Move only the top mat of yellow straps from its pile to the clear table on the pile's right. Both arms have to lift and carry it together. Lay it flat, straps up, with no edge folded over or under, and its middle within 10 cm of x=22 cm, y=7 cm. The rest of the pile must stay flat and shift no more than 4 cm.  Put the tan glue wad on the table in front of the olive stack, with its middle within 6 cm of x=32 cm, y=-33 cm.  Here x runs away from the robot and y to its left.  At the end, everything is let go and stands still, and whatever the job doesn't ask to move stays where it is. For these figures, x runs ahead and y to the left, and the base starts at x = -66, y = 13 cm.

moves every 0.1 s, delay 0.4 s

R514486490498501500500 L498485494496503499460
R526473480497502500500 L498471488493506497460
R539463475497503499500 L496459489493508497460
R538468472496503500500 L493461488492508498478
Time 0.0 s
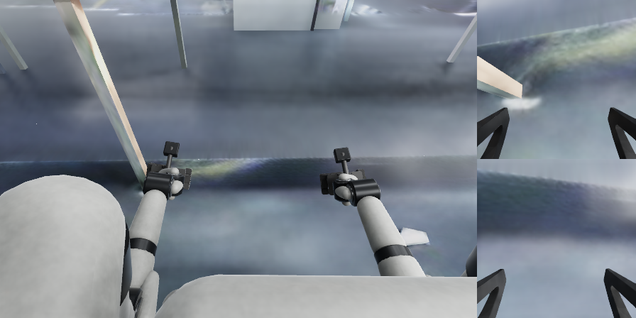C547 R587661379517569571598478498089e573605262 L443658384489567573598520497089e450604267

R536473468496503501500 L494462487491508498494
R536472470497504501500 L494461488492508498500
R537471471497504501500 L495461489493508499500
R536471471497504502500 L495462488492508499500
R537471471497505503500 L496464488492508499500
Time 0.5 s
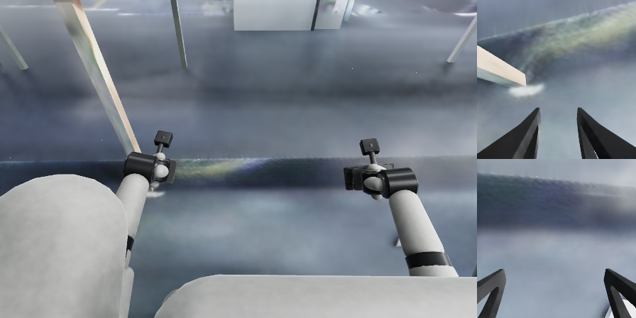C547 R604643368521572566597478493089e580604255 L440643377498579561597515484033e440599266

R536472472498505503500 L494463489493508500500
R536472473499505503500 L495464488493508500500
R537472472498506503500 L495465488492508500500
R538472472499507504500 L496466489492508500500
R537471474500506504500 L497466489493508501500
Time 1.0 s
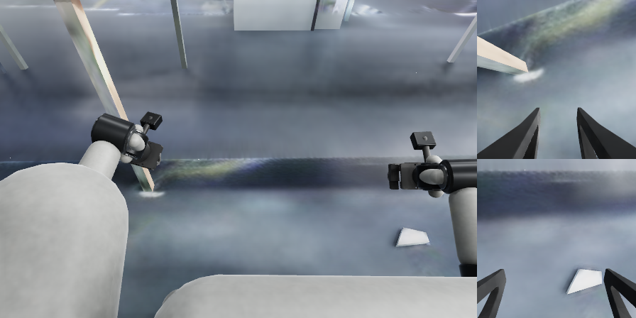C547 R624626354525575561597481483089e588601249 L437625371506587549595510470033e427587269

R538471474500506504500 L499469487492508501500
R538473473500507504500 L498470487492508501500e480448503
R534478477500507503500 L497473490494507501500e484452501
R527482482500505503500 L492475494496505502500
R524484484500504504500 L495481493496504501500
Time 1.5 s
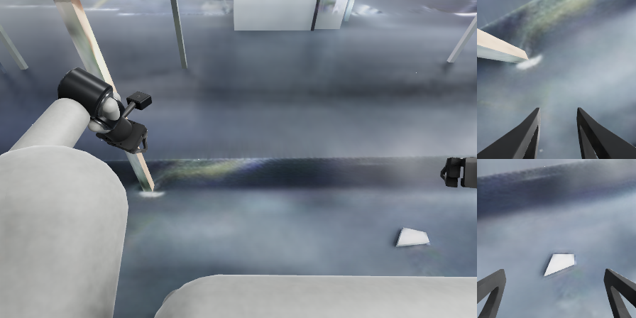C547 R644610340528577558595487472089e596596246 L434609366511593536590506457033e416568273

R517488489500503502500 L500489494497503500500
R517488489501503502500 L500488495497504500500e497472499
R520487486501504503500 L502487492495505500500e498465499
R526482483501506502500 L497481494496504501500
R516488490500503502500 L498481499499503500500
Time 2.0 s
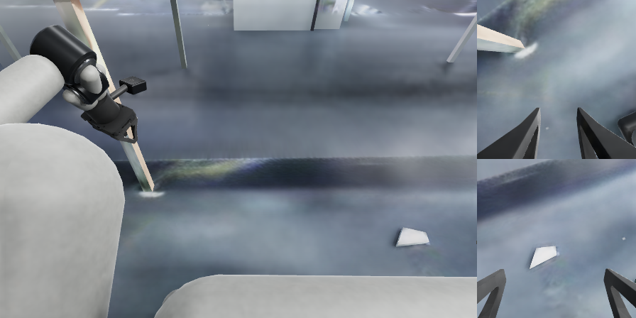C547 R659600329531578555592491461089e602590244 L432597362511595528586505449033e410549273

R512492492501502502500 L499488498498503500500
R514492491501503501500 L500494495497503500500
R514492491501503501500 L501494495498502500500
R509494494500502501500 L500492498499502500500e502482498
R507495495 L501495497e503482499
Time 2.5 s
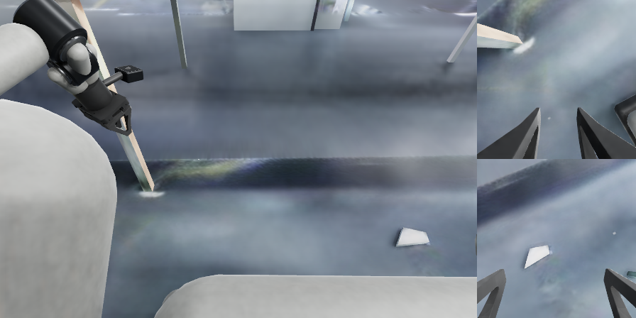C547 R667594324530578555590497456089e606585243 L432591360512597521583502444033e410537273

R508497494500502500500 L501494498
R507499494 L500493501500501500500
R506499495500501501500 L501497499
R506497495 L502498498498502499500
R505498496500501501500 L504498498
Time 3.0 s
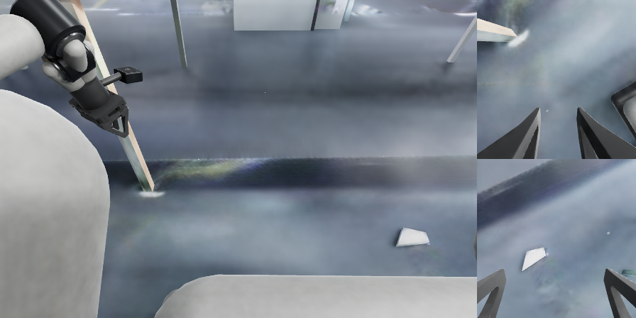C547 R672590321532577555588498452089e608581243 L431589358511598517582501442033e410531272

R503500497 L503499499
R501501498 L504501499e501494499
L504503498e501495499
R501501498 L503500500
R501501498 L502500500
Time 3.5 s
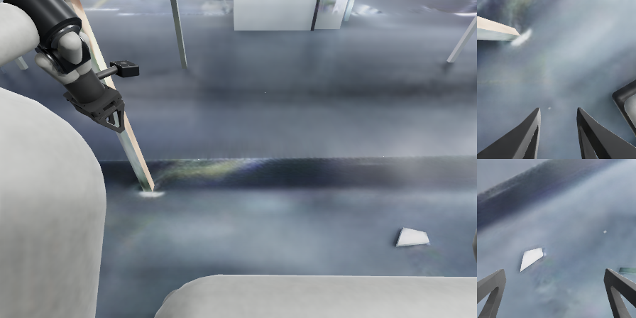C547 R674589319531578555587500451089e609580242 L430587358511598516581501442033e411528272

R501501498 L502501499
R501502498
R501502499
hold
hold
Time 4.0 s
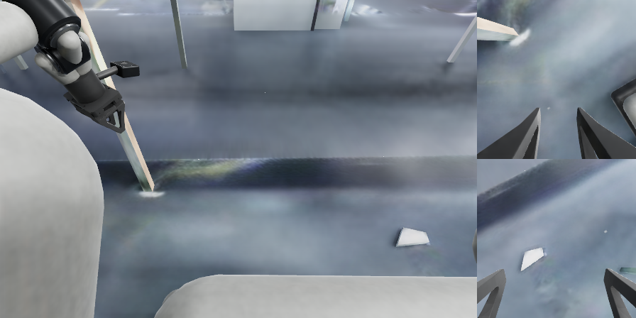C547 R674588319531578555587500451089e610580242 L431587357512598516581500441033e411527272

hold
R500492500e500494500 L500493500e500493500
R500486500e500487500 L500486500e500486500
R502480500e498482501 L499480502e499482500
R501482500e494481503 L500478502e498481501
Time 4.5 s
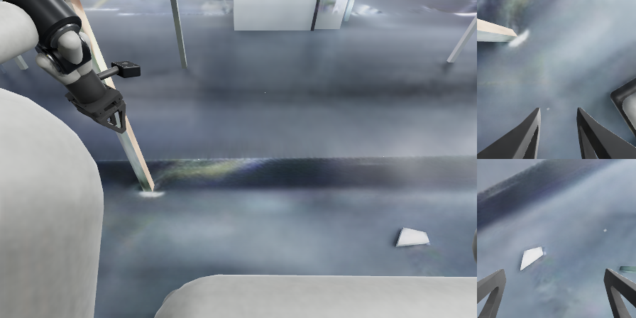C547 R674589319531578554587500450089e610579242 L431587357512598516581499441033e411526272

R501483499e490481503 L501480501e496481502
R500490500e487487505 L502488501e494487502
R499495500e486491505 L501494500e494491503
R499491501e486489505 L501491500e494488503
R499493501e486490505 L502493500e494490503
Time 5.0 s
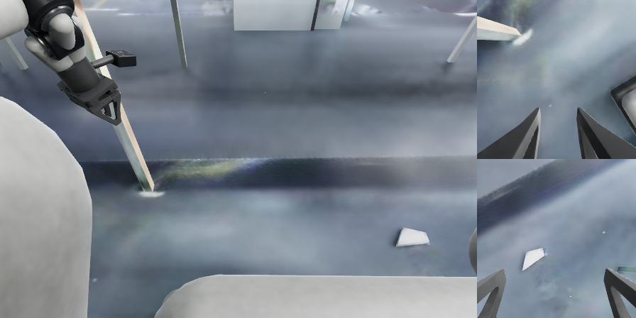C547 R674581319532578555587499450089e613573241 L431580357511598516581501441033e413521271

R501495500e485493505 L501494500e493492503
Re484495506 L501497501e492495503
Re483496506 L501498500e492495503
Re483496505 Le492495503
Re483496505 L501498500e492495503
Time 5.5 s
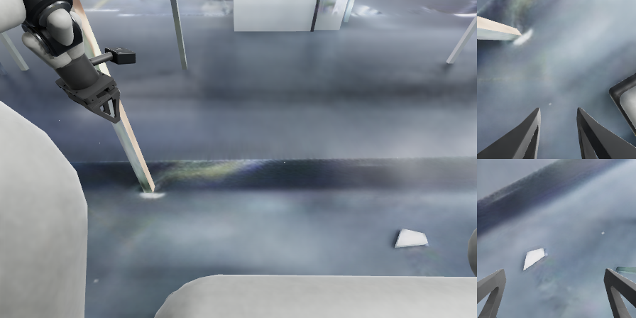C546 R677580322530578555588500453089e618572243 L433580355510598516582501443033e417520269

Re483496505 Le492495503
Re484496506 Le492495503
Re484496505 Le492495503
Re484495505 Le492495503
Re484495506 Le492495503
Re484495505 Le492495503
Re484495506 Le492495503
Re484495505 Le492495503
Re484495506 Le492495503
Re484495505 Le492495503
Re484495505 Le492495503
Re484495505 Le492495503
Re484495505 Le492495503
Re484495505 Le492496503
Re484495505 Le492496503
Re484495505 Le492495503
Re484495505 Le492495503
Re484495505 Le492496503
Re484495505 Le492496503
Re484495505 Le492495503
Re484495505 Le492495503
